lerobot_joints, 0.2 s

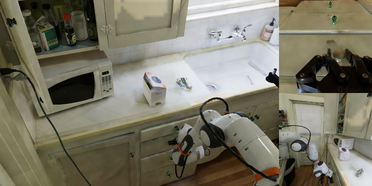R joints -27 81 -2 -88 2 200 3, 594 -342 -270, 42 -28 -86, 55 83 0, 44. Camera 158 572 1075, 46 -58 -68, -78 -62 0
{"j1.pos": -27.5, "j2.pos": 81.4, "j3.pos": -1.6, "j4.pos": -87.6, "j5.pos": 2.2, "j6.pos": 200.0, "j7.pos": 3.4, "grip.pos": 50}

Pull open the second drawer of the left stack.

{"j1.pos": -27.9, "j2.pos": 81.3, "j3.pos": -1.3, "j4.pos": -87.2, "j5.pos": 1.0, "j6.pos": 199.0, "j7.pos": 3.1, "grip.pos": 4}
